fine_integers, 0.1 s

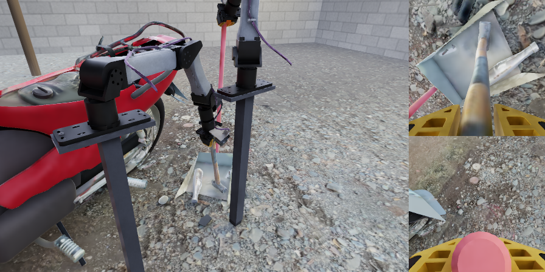R 379 -475 779, 70 -26 -67, -36 -93 -1, 23. L 193 -255 311, 2 -25 -97, -9 96 -25, 23. Camera -531 367 853, 69 -55 -47, -62 -78 0
37884,-47531,77896,27041,-5044,12112,2321,19316,-25507,31123,-1383,30996,-4015,2268

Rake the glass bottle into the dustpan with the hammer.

37884,-47532,77896,27041,-5045,12112,0,19477,-26070,31518,-1298,30825,-4235,0
